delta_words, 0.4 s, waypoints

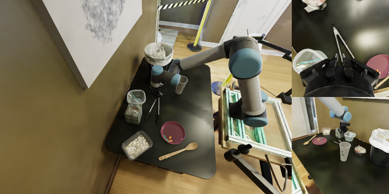R 68 852 673, -1 100 0, 79 1 -62, 17. Camera 985, -1 79 62, 100 1 0

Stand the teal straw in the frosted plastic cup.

R left 74 away 28 cw 27
